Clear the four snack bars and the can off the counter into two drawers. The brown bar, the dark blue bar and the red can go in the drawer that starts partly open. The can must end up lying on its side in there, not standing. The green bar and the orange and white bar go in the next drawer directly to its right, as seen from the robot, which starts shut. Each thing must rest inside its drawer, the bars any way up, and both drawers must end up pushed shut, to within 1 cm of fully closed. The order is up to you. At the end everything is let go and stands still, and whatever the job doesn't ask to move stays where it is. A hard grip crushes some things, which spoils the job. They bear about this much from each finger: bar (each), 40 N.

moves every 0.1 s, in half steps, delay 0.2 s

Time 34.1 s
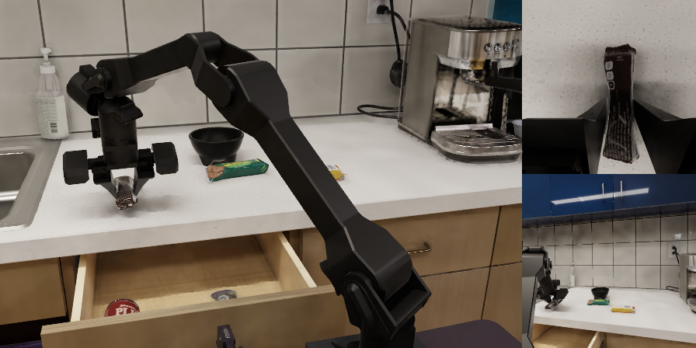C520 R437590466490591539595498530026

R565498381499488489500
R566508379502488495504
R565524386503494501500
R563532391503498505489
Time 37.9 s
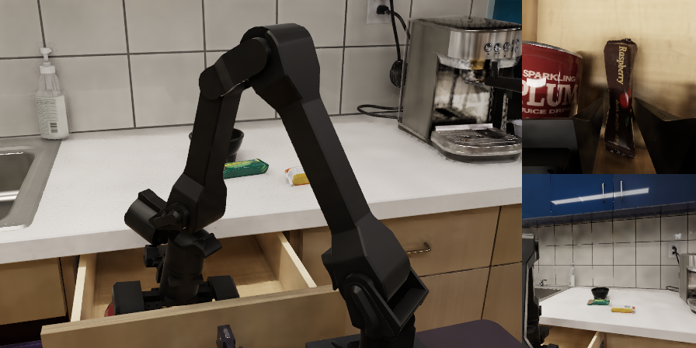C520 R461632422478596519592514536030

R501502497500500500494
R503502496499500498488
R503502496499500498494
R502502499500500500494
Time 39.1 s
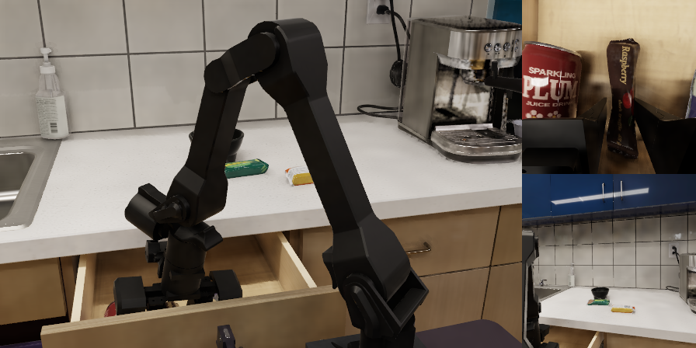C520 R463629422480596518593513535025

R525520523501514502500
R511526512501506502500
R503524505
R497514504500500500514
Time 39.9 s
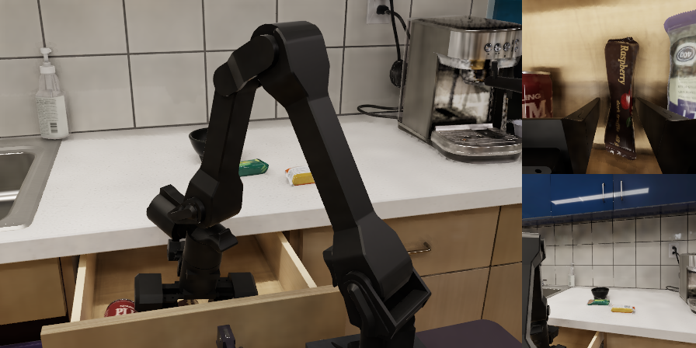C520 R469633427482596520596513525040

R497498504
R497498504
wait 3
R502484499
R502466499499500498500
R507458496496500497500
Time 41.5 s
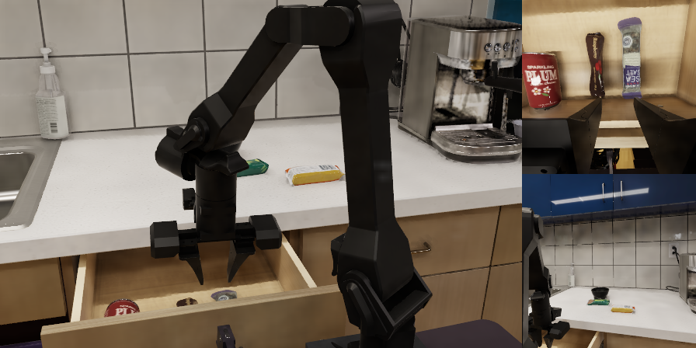C520 R483606419498600508598500521038

R599488425505486504500
R579516439508490507496
R563532457507494505500
R539554480511502503500
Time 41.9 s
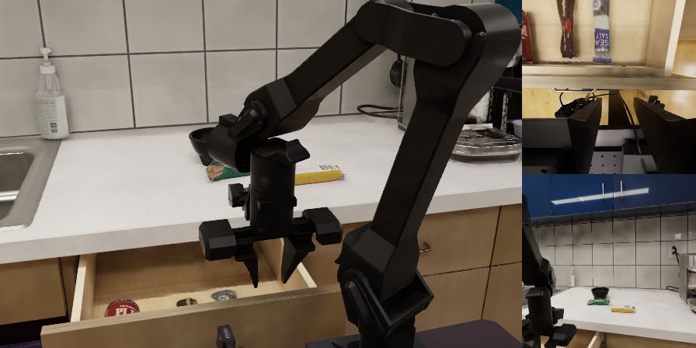C520 R503600405498600508596499528037

R527570495513510503500
R513562507513508503500
R506548512512506501500
R498526519509502500500
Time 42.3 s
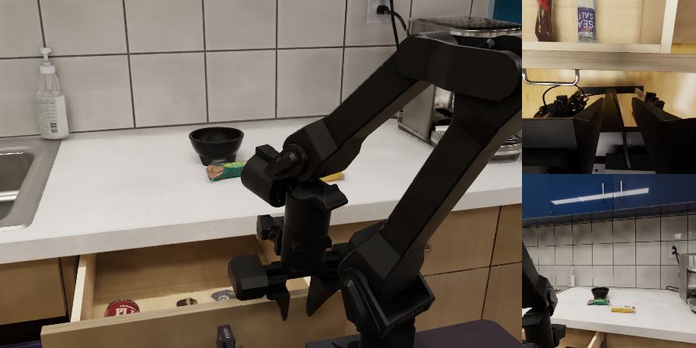C520 R510611401496599516596500527033

R497510521
R497500524504500500500
R495500525507500501500
R491500527508500503500
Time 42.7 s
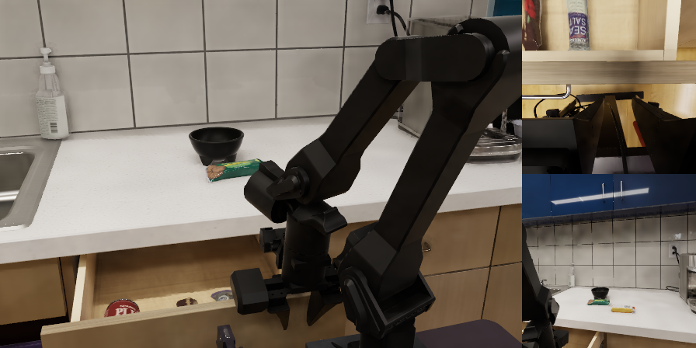C520 R510616405496598521597499525033

R492500529508500503500
R490500534513500503500
R490498541515500503500
R488498551521500505500
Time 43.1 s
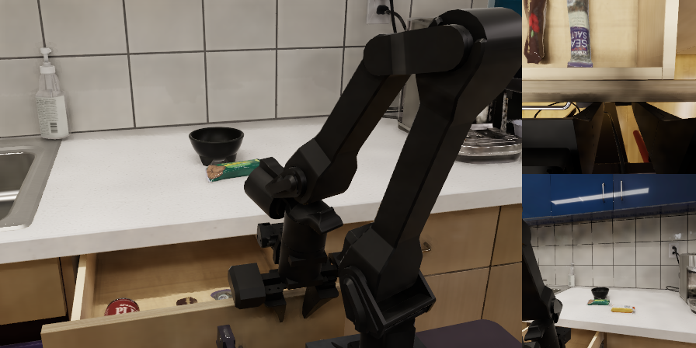C520 R509616410494596526597499525033

R486496556526500507500
R485498564531500509500
R483496567534500510500
R482496574537500510500
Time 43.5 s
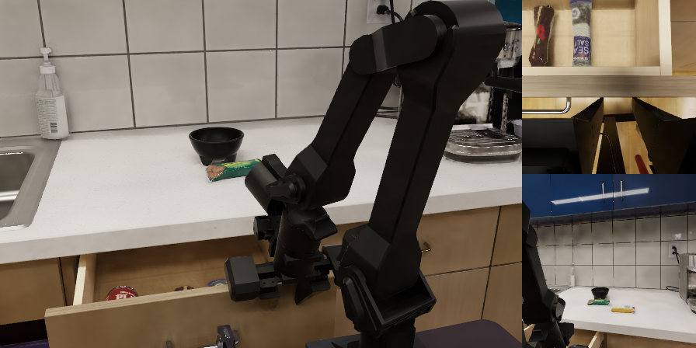C520 R506616420491591540597499525033

R480496575539500510500
R479496578539500510500
R479496578539500510500
R482494579539500510500
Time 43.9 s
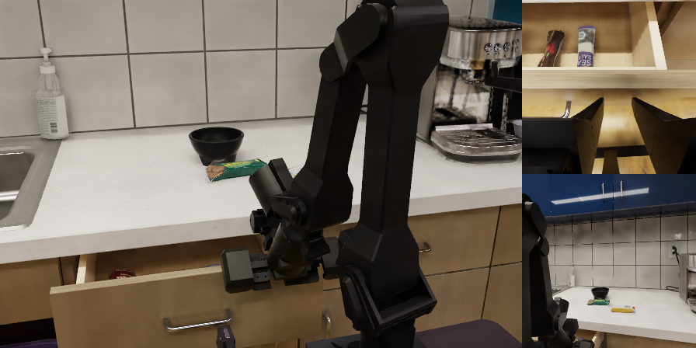C520 R503616434485578561597499525033

R479494578539500510500
R479494578539500510500
R480492580539500511500
R484494562529500508500
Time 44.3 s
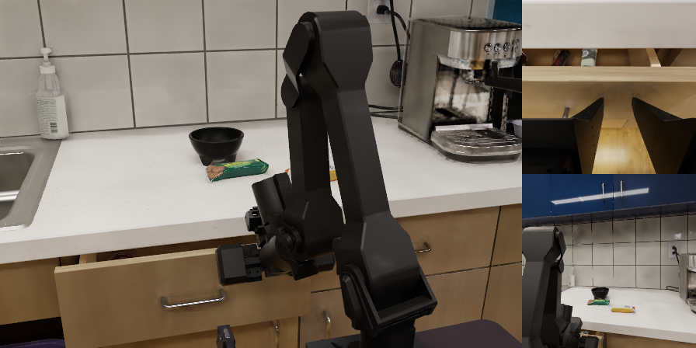C520 R499616450481559578597499525033

R487494545518500504500
R492498529510500502500
R496500522507500501500
R497502513
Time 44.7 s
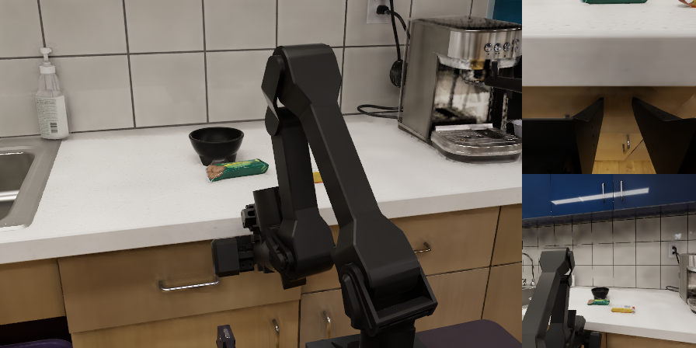C520 R496615461478543588597499525033

R500502504
hold
hold
R516508492495502498500
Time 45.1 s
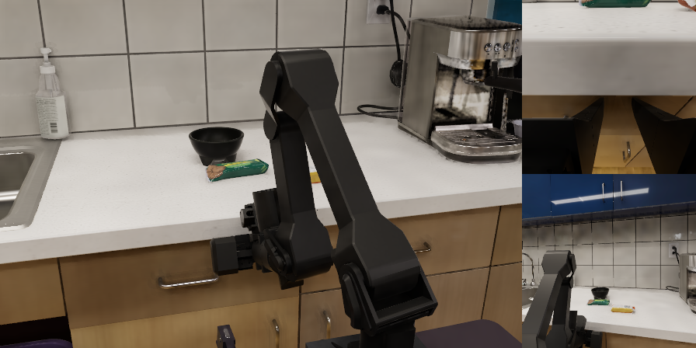C520 R495615464478540589597498525033

R530514485489504497500
R562522477482504482500
R587526476479504468500
R611522488481496445500
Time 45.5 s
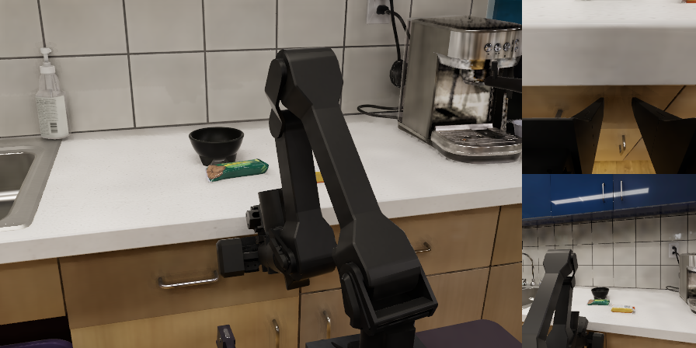C520 R500617462481545587597497523033

R620514502482486430500
R622508514489478425500
R619506518496472426500
R616502520501470428500
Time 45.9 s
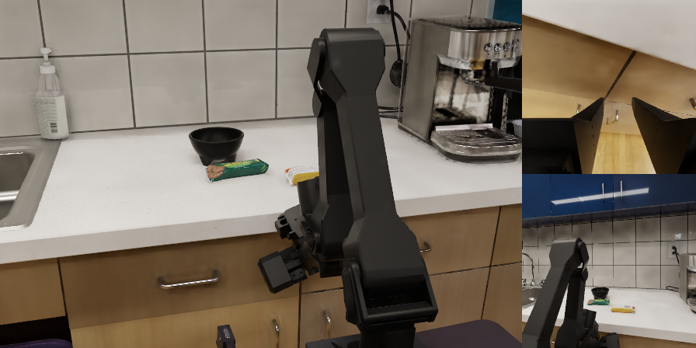C520 R522621460497561580588464530033

R611504520501468428500
R608504521504466428505
R608502521504464428505
R602502520505466430500
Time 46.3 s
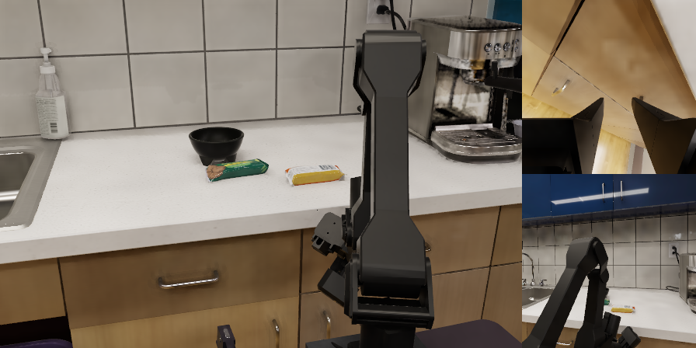C520 R545622464509559580552428546034

R598502520506468432500
R577502515506474445500
R559502510505480457500
R528502506503490479500
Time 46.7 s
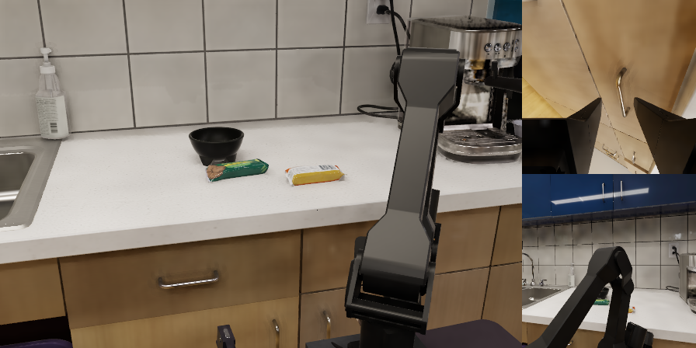C520 R565623468515550585502414550038

R508500503501498493500
hold
hold
hold
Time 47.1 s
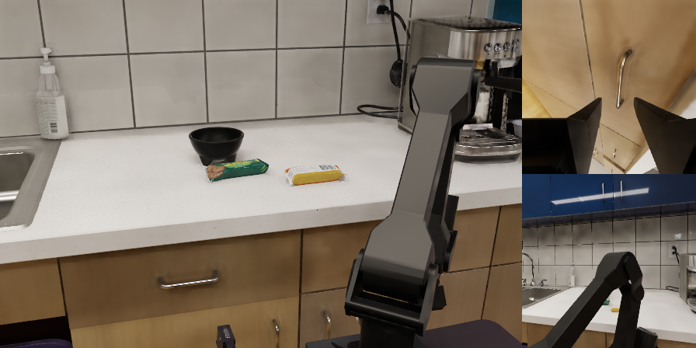C520 R570623469515546587487413548038

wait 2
R501504511504498503500
R503508523509496504500
R504508534516494505500
R504510538519494506500
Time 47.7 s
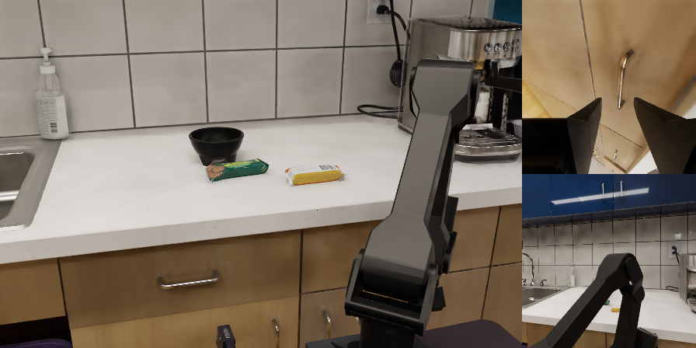C520 R570624470515545588488413547038

R506510538517494507500
R504508534514494506500
R502506526511494503492
R502506517508496503492
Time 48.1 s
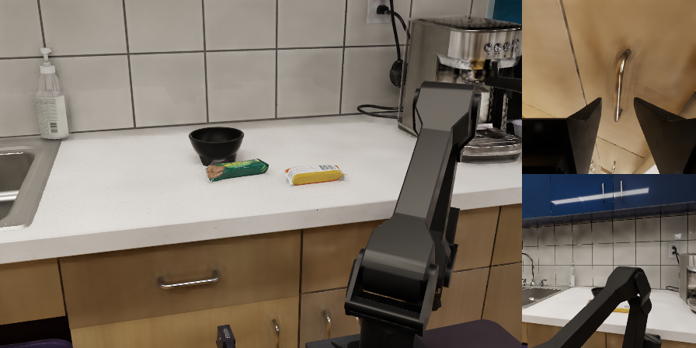C520 R571626477509535593490407536038

R500502509504498503484
R500500504501500502484
R501500502500500500486
R503498501502500499493
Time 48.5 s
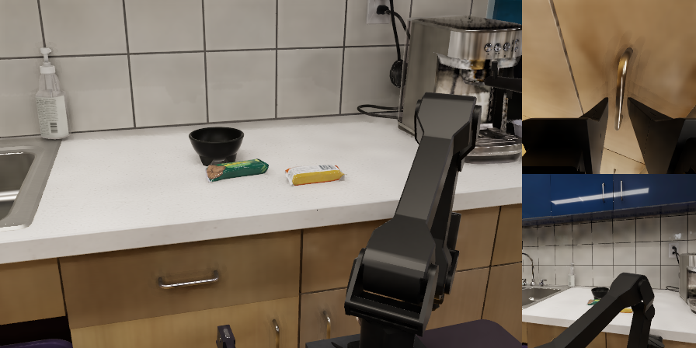C520 R572627480507531595492406532015

R502500499500500500492
R499498503500500500495
R501500502500500500495
R500500500500500500495
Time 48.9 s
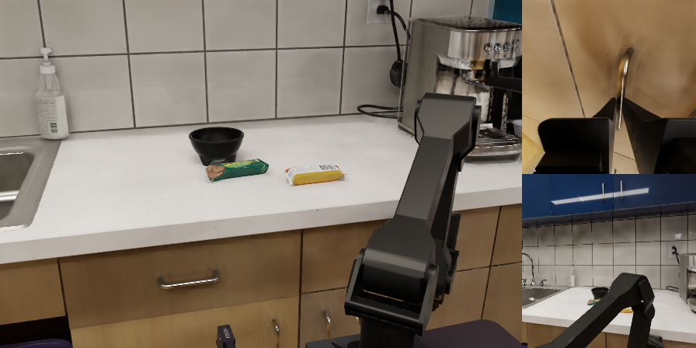C520 R572627480507532595492406532006

hold
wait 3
R506500477494504496495
R513502455487506493495
R516504434479508490495
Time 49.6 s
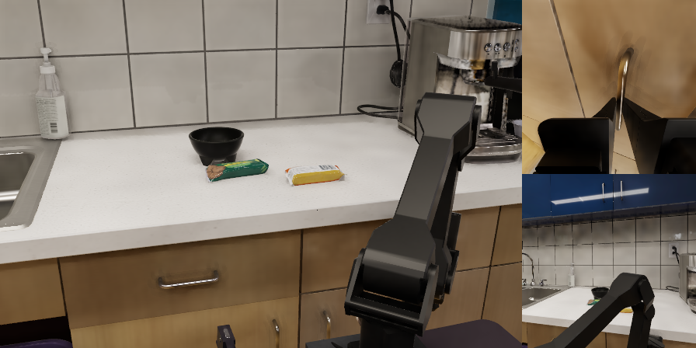C520 R572627480507532594492406533006

R520502425477510489495
R520504420476510488495
R522504419478510487495
R521500426480510488495
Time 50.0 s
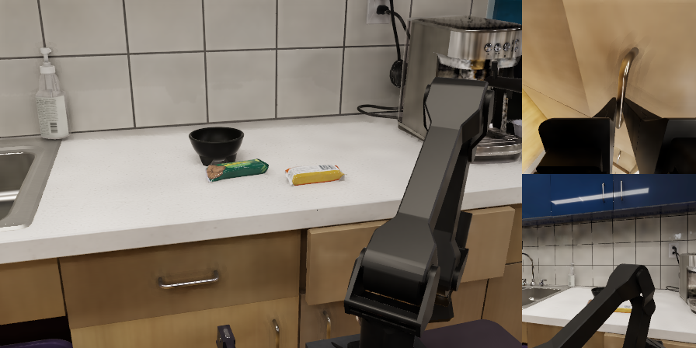C520 R575628467515544589488412546005

R517500433481510489495
R511500452485508492495
R508500467490504494495
R503498485496502497525
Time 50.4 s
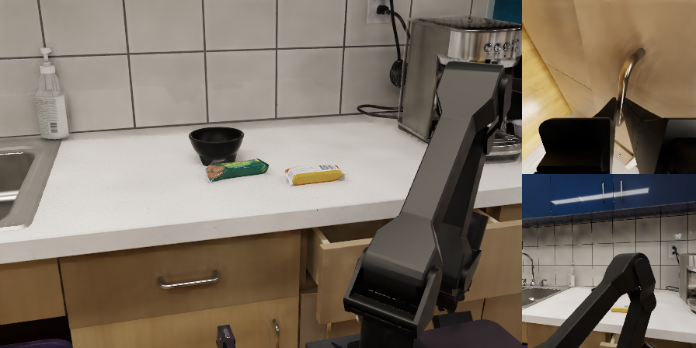C520 R579628453524554580485420559005

R501500493499500498525
R501498497500500500521
hold
hold
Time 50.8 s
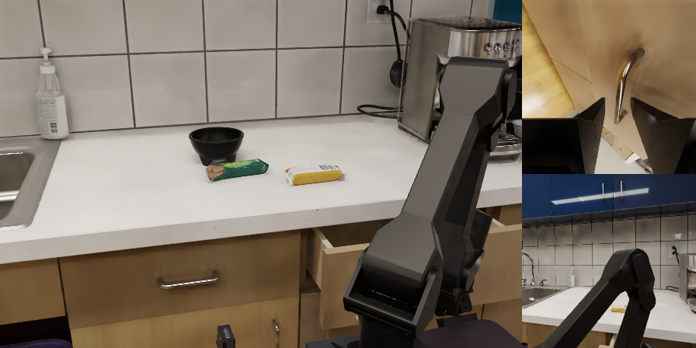C520 R580628450526556579484422561030

hold
hold
R512494492498504501500
R523486484496510505500
R534480483496516509500
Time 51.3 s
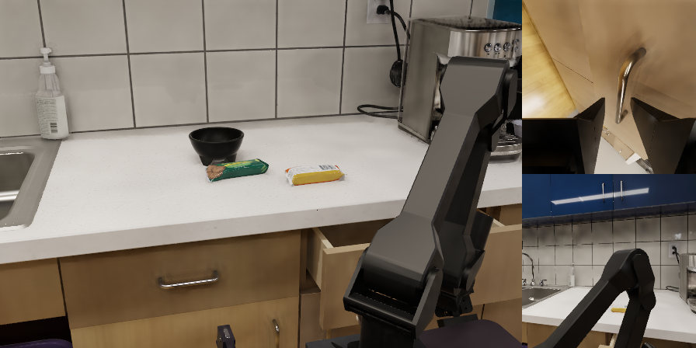C520 R580627449526556578485422561030

R537480485496518513500
R538476494496520518500
R535474502495520521500
R523470506494520523500
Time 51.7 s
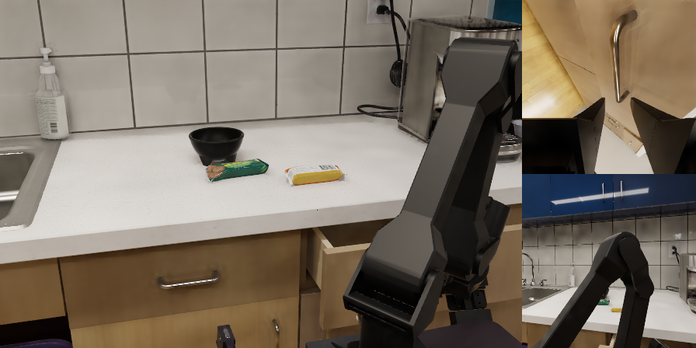C520 R586624446530560574496424564030

R515468503492520524500
R507464501490522530500
R501460502490524534500
R492456502491530540500
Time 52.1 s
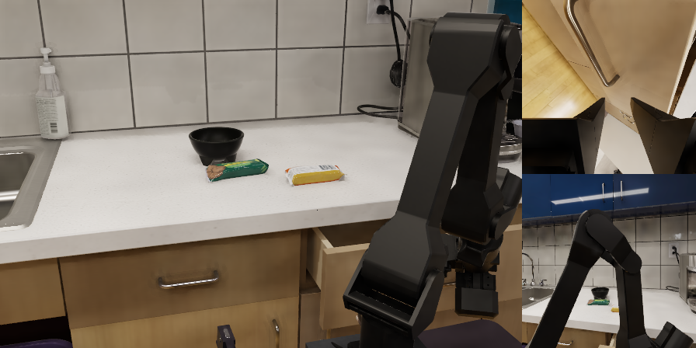C520 R591618447530569566518428567030

R488454504491536545500
R479452511490544555500
R472450521489548557500
R464458534487550558500
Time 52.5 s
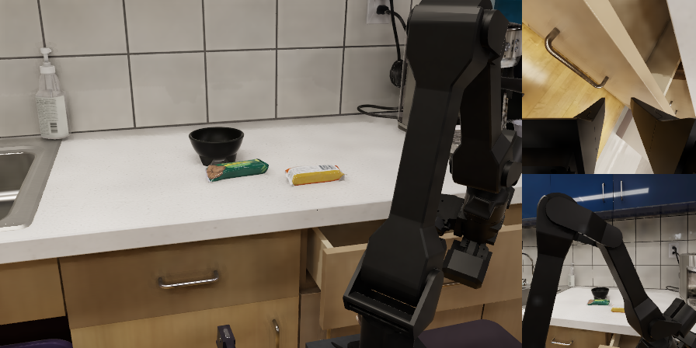C520 R589609448521581555552443564030

R459466543488550556500
R457484547487548549500
R457496551487548545500
R454522550483536533500
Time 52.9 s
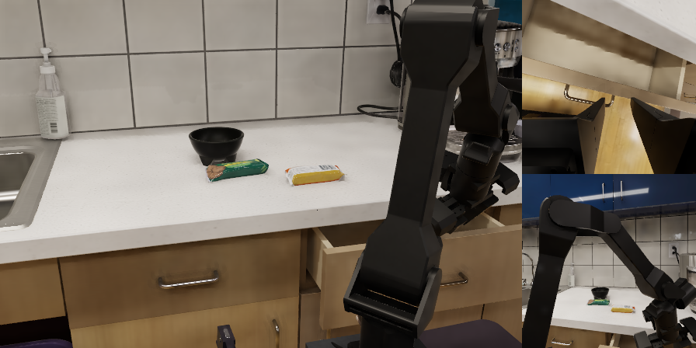C520 R582601455505590542587475542030

R453542549483526524500
R455564539488506511500
R458572533491494505500
R479560511493494499500
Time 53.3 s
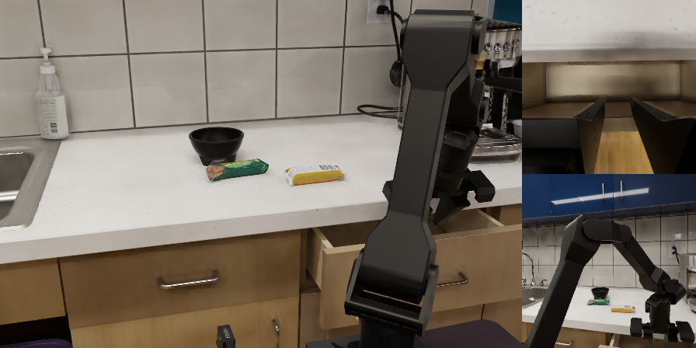C520 R572606465495595532597498522030

R496542493493498499500
R507522478493500499500
R507512474493500499500
R509504469494500496500
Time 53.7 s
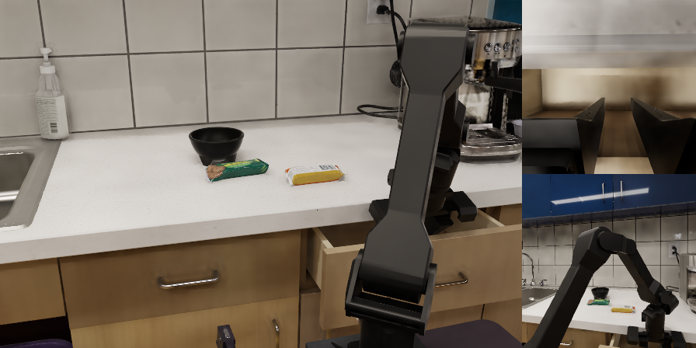C520 R569616466493596528597500525030

R510504461492500497500
R511506452492500497500
R513504446493500499500
R515504436493502499500
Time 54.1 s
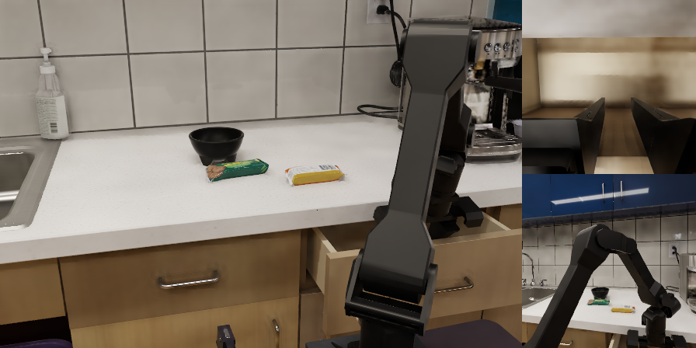C520 R570617461494597524597499525030

R516504431492500497500
R517502433492500497500
R516502435492500497500
R512502453493500499500
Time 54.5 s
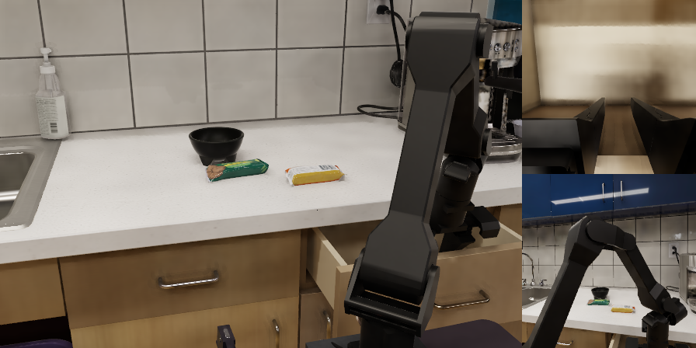C520 R573617449495598521597499525030

R508502467
R503502483
R501500493
hold
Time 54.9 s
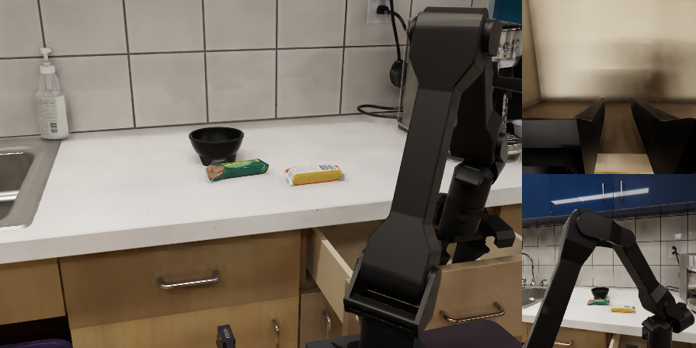C520 R575617440496598517597500525030

hold
R481480516498508501500
R464458534497514504500
R439430560496526506500
R425414572495532507500
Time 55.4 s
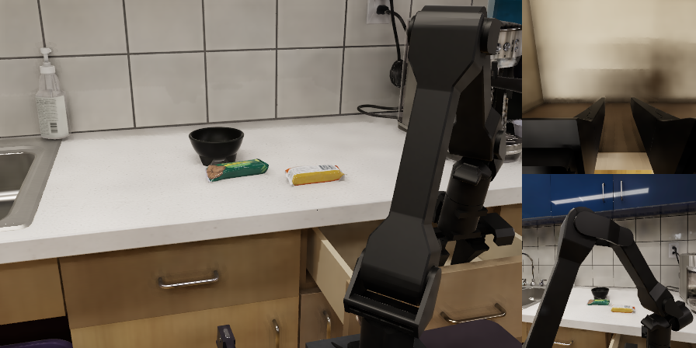C520 R573615442496599516597500523030

R415406584497540504507
R414410582498544501507
R412422592501556497522
R409434598503566496517
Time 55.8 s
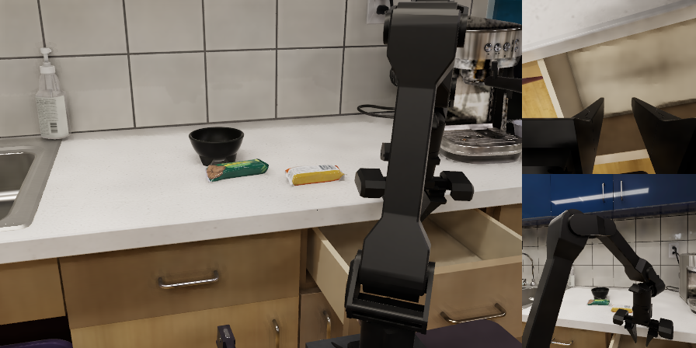C520 R558599457497599513600504499035

R408448601508576494526
R410456605513580491514
R411464602520580490511
R413468598525582492500
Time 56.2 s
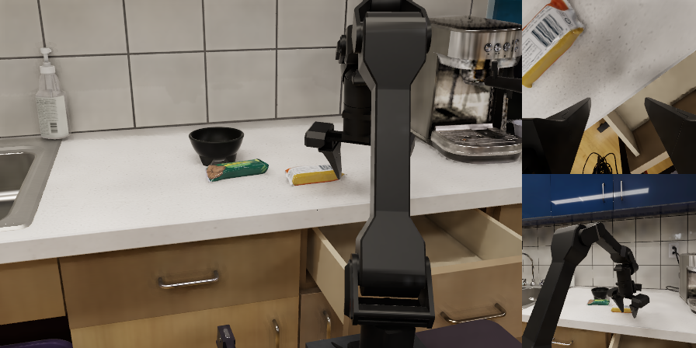C520 R540586477508599515589499454069

R432474577525564496500
R450480557523548497500
R479492529513524498500
R494498510504508500500
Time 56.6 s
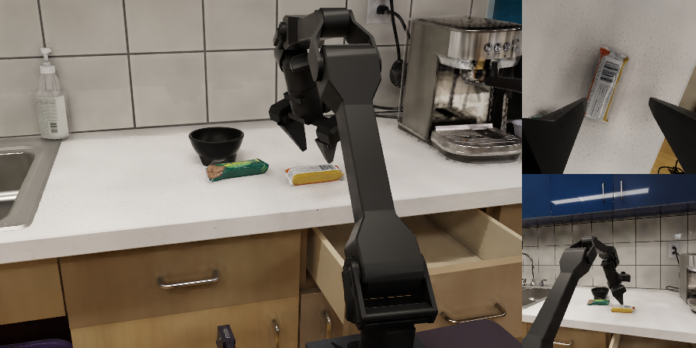C520 R525581495524595522556505417074

hold
hold
hold
hold
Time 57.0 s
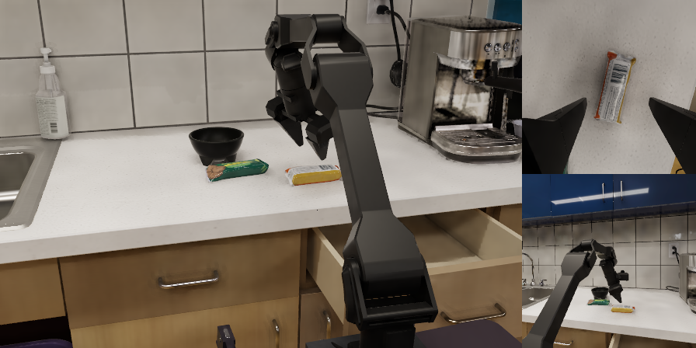C520 R523580497526594524550508414074

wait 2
R505514506497500499500
R513528512
R515540517
R515548517497500499500
R509546513
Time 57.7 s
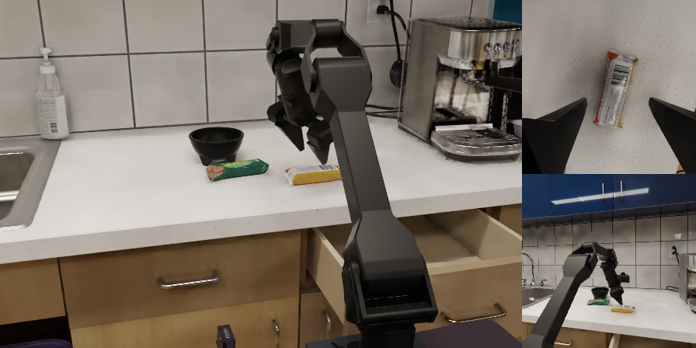C520 R525584498526594523550507414074

R506542508
R502530504500500500494
R501522502498500501494
R500510500498500501488
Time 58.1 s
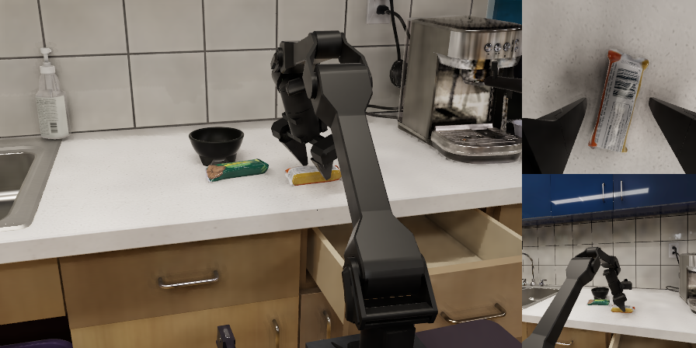C520 R526593500527594522550506414073

R500502500501500502488
R500500500500500500494
R501500502500500500488
R498500501500500500488
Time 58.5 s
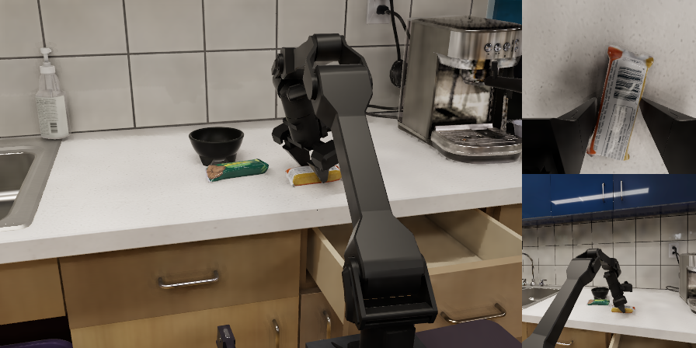C520 R527595500526594521550505414053

R500500500500500500488
R500500500500500500488
R500500500500500500494
R500502500500500500488
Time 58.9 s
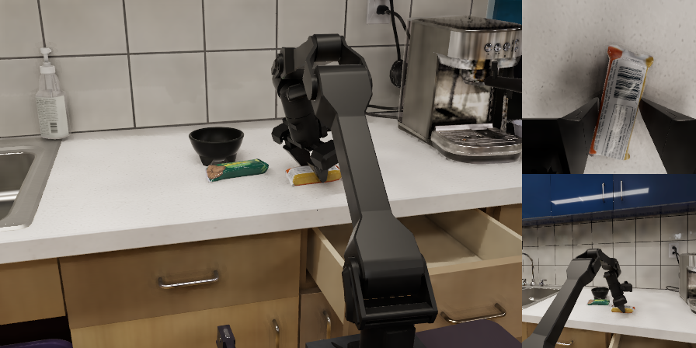C520 R526595501526594521550505414044

R500500500500500500494
R509490491497500499494
R519480484496500497494
R539460462492492497504
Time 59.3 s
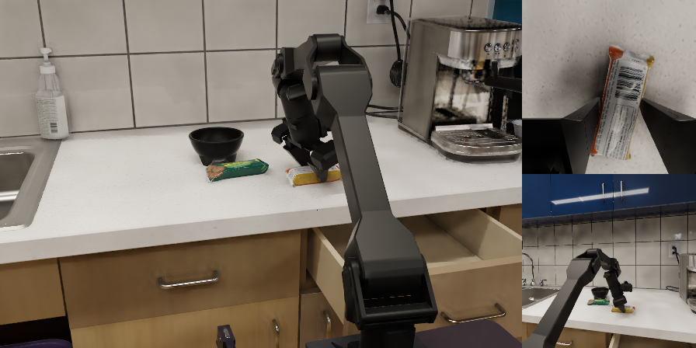C520 R527595500526594521550505414043

R557446444486484498500
R570454431479464504500
R574466424476446510500
R570484422477432516500
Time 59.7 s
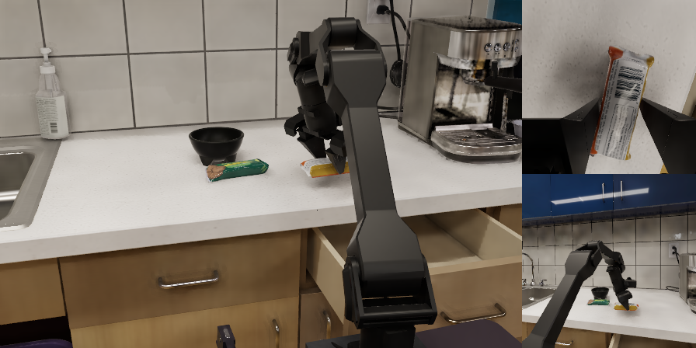C520 R535587492526595515557498418043

R569490420482426518500
R567498416489422519500
R568502414497422520500
R565508415505422518500
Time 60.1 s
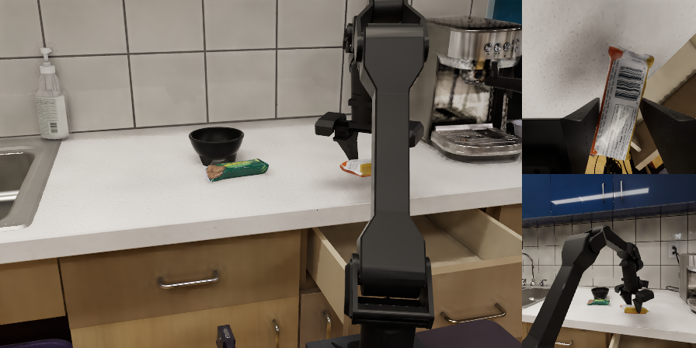C520 R549583476507599509588498453043

R559514418510422515500
R553524428512424510500
R550532439513428507500
R543552460509440500500
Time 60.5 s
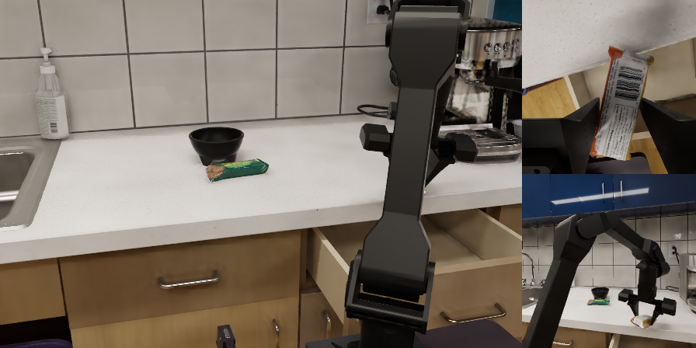C520 R562585459488599512599511505043

R539564476504452495500
R534590501504470494500
R536610518508484494500
R538618530520502499500
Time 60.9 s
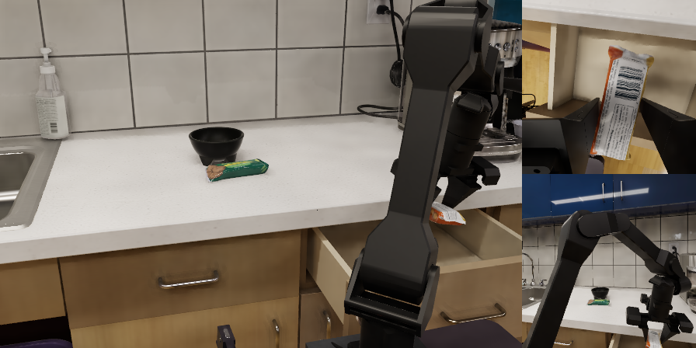C520 R571596451483598512590511543043

R537616533528516506500
R534610527524530508500
R531608522514536506500
R523582515506528504500
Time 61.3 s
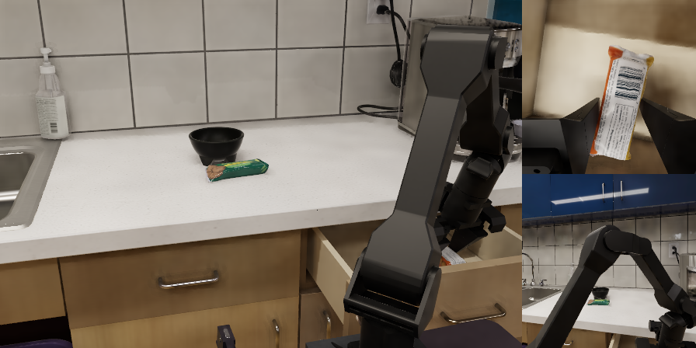C520 R578620456483595525591506541043

R517556511502518499500
R509526509501506497514
R503510505500502500514
R501500502500500500509
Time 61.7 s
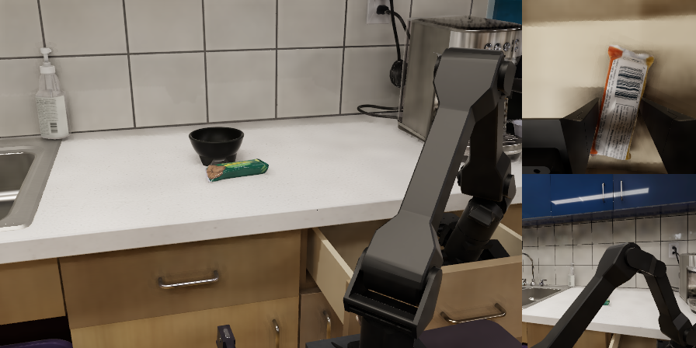C520 R581635458486594531597506525045

hold
hold
hold
R503484501
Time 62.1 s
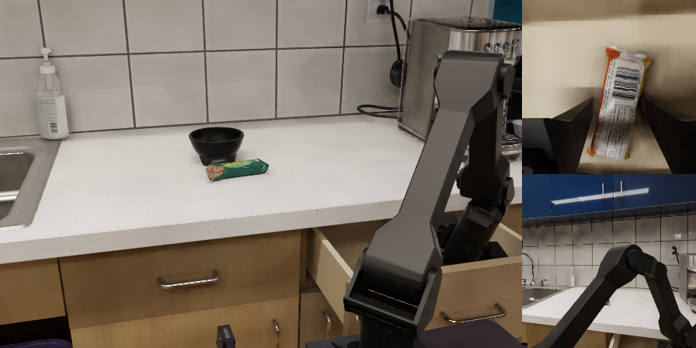C520 R582636459487594531597506524056

R505468502
R505454502
R504448503
R496418505
R488390508500496500500
